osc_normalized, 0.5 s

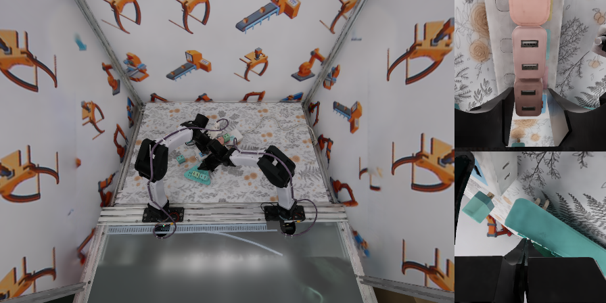R 237 129 52, 15 63 -76, -65 -52 -56, 0. L 352 103 48, 19 -36 -91, -84 -53 4, 43. Camera -160 -4 943, 48 -2 -87, -2 -100 1

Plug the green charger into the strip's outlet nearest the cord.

[0.000, 0.000, 0.000, 0.000, 0.000, 0.000, 1.00, 0.007, 0.000, 0.039, 0.002, 0.002, 0.008, 0.08]
